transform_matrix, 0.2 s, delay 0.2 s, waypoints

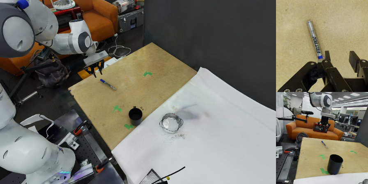R 429 318 161, -1 -17 -99, -100 8 0, 40. Camera 224 -339 848, 38 44 -82, 76 -65 0
matrix: -0.077 -0.997 -0.015 0.429 -0.983 0.078 -0.167 0.318 0.168 0.001 -0.986 0.161; gripper: 0.040

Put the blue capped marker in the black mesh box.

matrix: 0.079 -0.997 0.017 0.453 -0.974 -0.081 -0.213 0.376 0.214 0.000 -0.977 0.081
